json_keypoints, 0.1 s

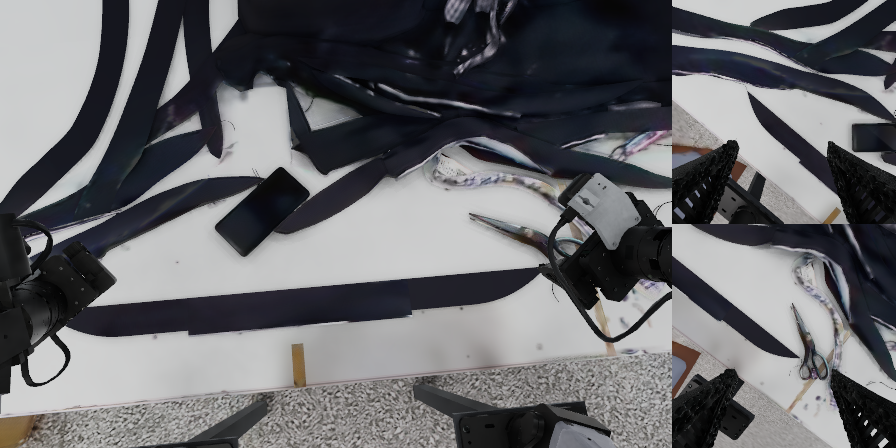R 253 -314 200, 31 21 -93, 61 -79 3, 94. L 256 352 190, 32 27 -91, 62 -78 -1, 94. Camera 146 9 750, 29 -3 -96, -9 -100 1
{"right": {"points": [215.1, -339.2, 311.4, 217.6, -269.3, 198.5, 287.6, -359.2, 201.9]}, "left": {"points": [217.8, 319.2, 298.7, 291.8, 307.4, 189.0, 220.7, 396.4, 190.7]}}

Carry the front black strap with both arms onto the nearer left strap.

{"right": {"points": [220.6, -339.7, 281.8, 206.8, -271.1, 168.9, 295.9, -342.2, 172.4]}, "left": {"points": [219.8, 323.9, 273.3, 300.0, 333.9, 167.9, 209.4, 403.1, 167.2]}}
